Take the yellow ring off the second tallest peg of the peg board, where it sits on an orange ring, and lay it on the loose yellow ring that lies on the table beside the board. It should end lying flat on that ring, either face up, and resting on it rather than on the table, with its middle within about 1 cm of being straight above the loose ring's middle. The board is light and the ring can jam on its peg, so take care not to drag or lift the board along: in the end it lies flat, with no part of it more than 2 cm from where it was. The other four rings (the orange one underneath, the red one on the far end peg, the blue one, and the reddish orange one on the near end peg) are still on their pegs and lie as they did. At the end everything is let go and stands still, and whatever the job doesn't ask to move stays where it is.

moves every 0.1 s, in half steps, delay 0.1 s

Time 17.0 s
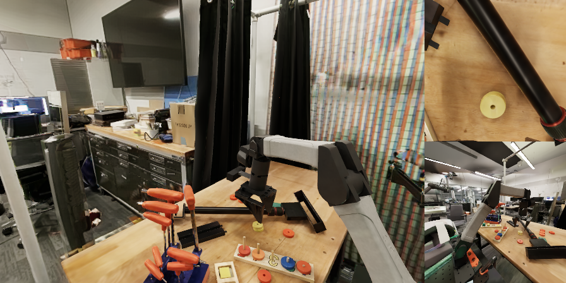C515 R542610405489599505561502580074

R502458498508500505500
R502458498510500505500
R502462500508500505500
R502470500506500503500
R500486500
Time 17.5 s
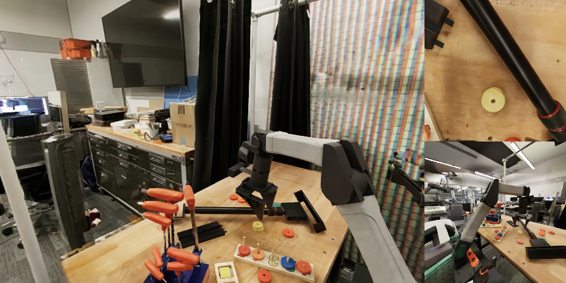C515 R542605404487599508560501580074

R502504498
R502512496
R500510498
R500510498
R500510498
R500510500
R500510500
R500510500
R500510500
R500510500
R500510500
R500510500
R500508500
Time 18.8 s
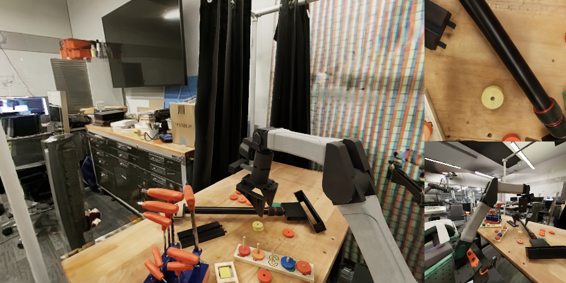C515 R542603404487599509561501580074

R500504500
hold
hold
hold
hold
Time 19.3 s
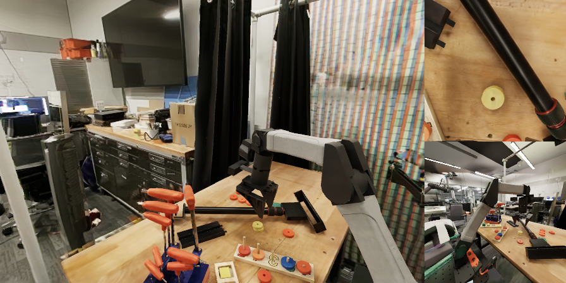C515 R542604404487599508561501580074

hold
hold
hold
hold
hold
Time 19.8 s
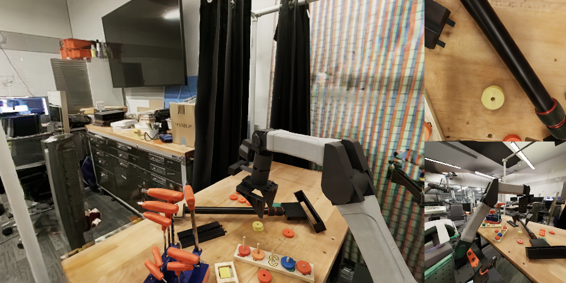C515 R542604404487599508561501580074

hold
hold
hold
hold
hold
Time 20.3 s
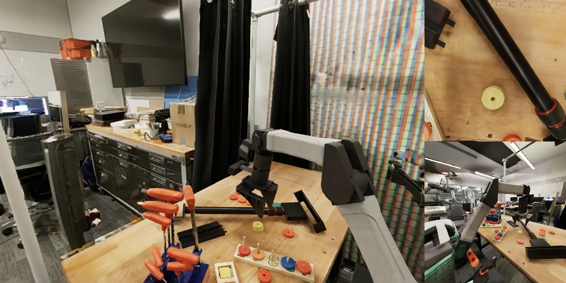C515 R542604404487599508561501580074

done
